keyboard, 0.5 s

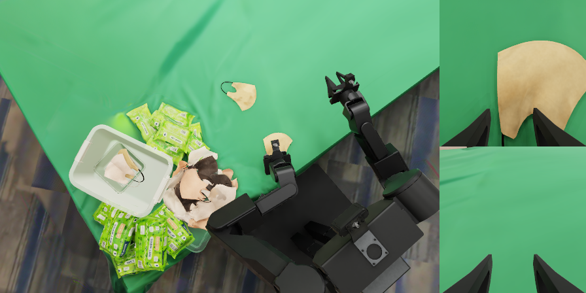R 422 1279 419, -35 38 86, 93 1 38, 41. L 213 1411 141, -12 86 50, 98 1 22, 42. Camera 1437, 0 99 12, 100 0 0

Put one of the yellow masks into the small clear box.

L> f6 w1 x1
